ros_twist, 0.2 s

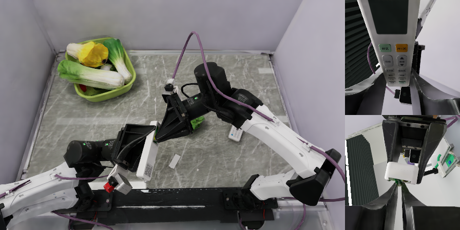R 84 25 408, -35 91 -23, -14 -29 -95, 9. L 88 41 395, -15 -87 47, -10 -46 -88, 35. Camera -186 11 961, 51 -3 -86, -2 -100 3

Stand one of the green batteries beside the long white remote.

right_twist: {linear: {x: -0.009, y: -0.021, z: 0.010}, angular: {x: 0.00, y: 0.00, z: 0.00}}
right_gripper: {position: 0.002}
left_twist: {linear: {x: -0.001, y: 0.000, z: -0.002}, angular: {x: 0.00, y: 0.00, z: 0.00}}
left_gripper: {position: 0.000}
